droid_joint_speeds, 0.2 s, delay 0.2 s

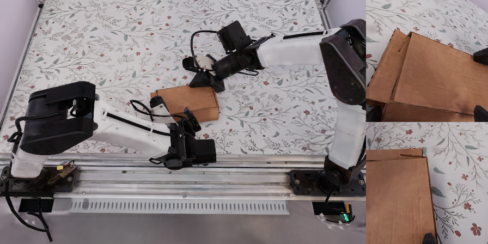R joints 38 117 71 -11 -41 -47, 293 -26 64, -7 77 -64, 99 12 3, 0. L joints -84 124 75 -37 -60 -113, 185 32 50, 88 4 -48, 27 -87 40, 93. Camera -179 13 750, 45 -1 -90, 1 -100 2

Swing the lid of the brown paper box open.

[-0.01, 0.01, 0.02, -0.01, 0.00, -0.01, 1.00, 0.04, -0.10, 0.02, -0.06, 0.28, 0.03, 0.02]
